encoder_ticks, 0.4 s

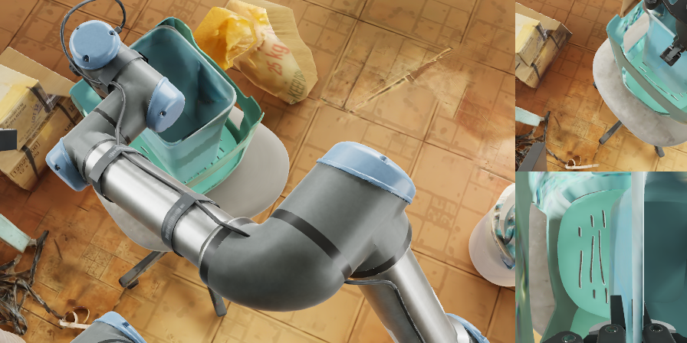R joints -38 -127 -76 -64 85 6, 572 199 914, 11 -1 -99, 70 -71 8, 7. L joints -46 -54 -110 -84 71 41, 377 343 1229, 46 0 -89, -2 -100 -1, 88. Camera 11 -70 2052, 37 2 -93, 4 -100 0
1617,608,1184,1321,3015,2120,7,1529,1429,792,1088,2856,2516,88

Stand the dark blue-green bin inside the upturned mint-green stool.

1617,604,1182,1323,3015,2120,0,1529,1429,792,1088,2856,2516,88
